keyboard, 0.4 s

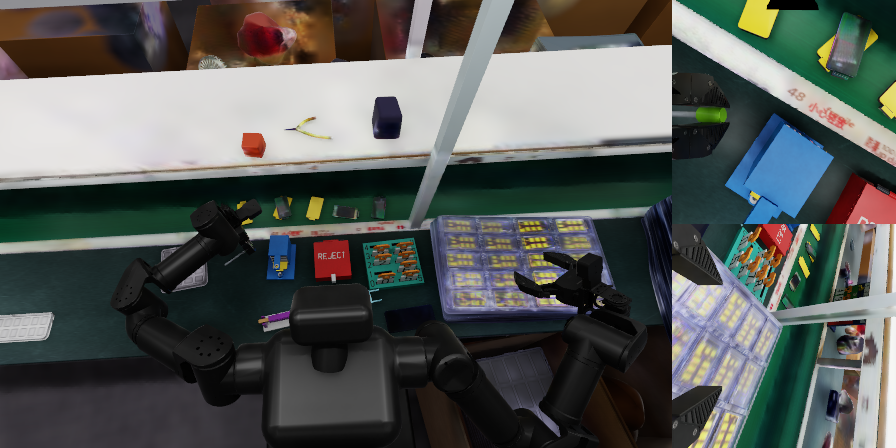R 515 1009 401, -43 59 68, 86 3 52, 108. L -320 1204 542, 10 99 7, 54 0 -84, 17. Camera 1274, -1 89 46, 100 2 0

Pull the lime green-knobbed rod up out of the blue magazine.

L> d1 f31 s2 l1 x17
